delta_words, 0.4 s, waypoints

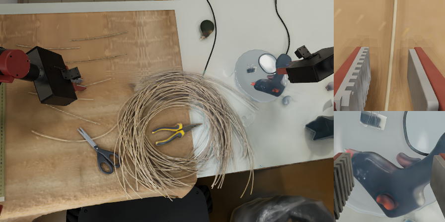R 469 665 341, -18 93 33, 87 -1 50, 43. L -149 770 291, 46 87 20, 40 0 -92, 21. Camera 792, 14 95 27, 99 -15 0

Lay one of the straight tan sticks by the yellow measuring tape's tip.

R left 2 down 4 near 2 tipaway 0 close 1 L left 1 down 6 near 1 tipaway 0 close 3
